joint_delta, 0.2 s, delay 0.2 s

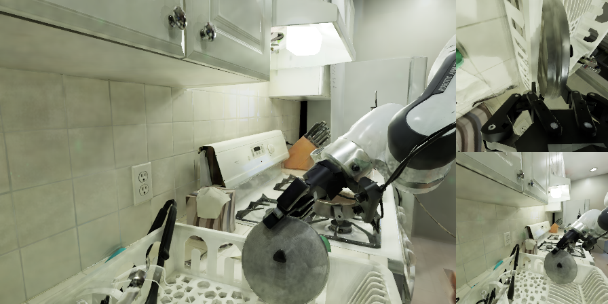R joints -96 46 75 -162 -21 195 -2, 492 50 149, 58 53 -62, -5 78 62, 47. Camera 340 506 369, 47 -87 -16, -88 -48 0

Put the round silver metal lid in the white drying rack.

R454506539499495469509499
